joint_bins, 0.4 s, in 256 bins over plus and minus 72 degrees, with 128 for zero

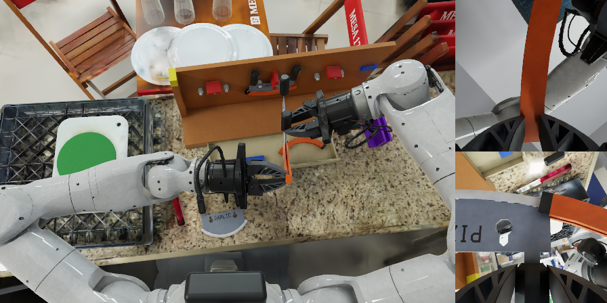R joints 60 -45 -71 -84 -81 -12 -80, 406 -151 335, -10 82 -56, -95 9 29, 24. L joints -20 -39 23 -129 121 29 2, 268 -126 376, -5 -99 15, 82 5 57, 18. Camera 137 4 974, 30 -1 -95, 0 -100 1

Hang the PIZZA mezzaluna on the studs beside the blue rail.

128 128 128 128 128 128 128 0 130 127 129 130 133 130 126 0
